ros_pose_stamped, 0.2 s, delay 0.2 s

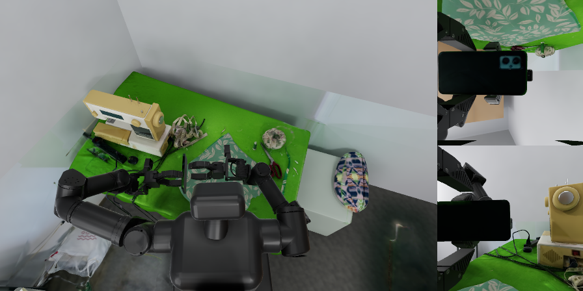R 339 143 173, -1 100 1, -1 1 -100, 105. L 305 150 171, 0 -100 0, 0 0 100, 85. Camera -150 -22 1275, 49 1 -87, -2 -100 -2
right_pose: {position: {x: 0.3390, y: 0.1434, z: 0.1730}, orientation: {x: -0.704, y: 0.000, z: 0.004, w: 0.710}}
right_gripper: {position: 0.1055}
left_pose: {position: {x: 0.3050, y: 0.1498, z: 0.1709}, orientation: {x: 0.706, y: -0.001, z: -0.002, w: 0.708}}
left_gripper: {position: 0.0847}

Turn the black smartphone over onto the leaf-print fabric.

right_pose: {position: {x: 0.3401, y: 0.1545, z: 0.1723}, orientation: {x: -0.705, y: 0.001, z: 0.003, w: 0.710}}
right_gripper: {position: 0.1056}
left_pose: {position: {x: 0.3050, y: 0.1497, z: 0.1710}, orientation: {x: 0.706, y: -0.001, z: -0.002, w: 0.708}}
left_gripper: {position: 0.0704}
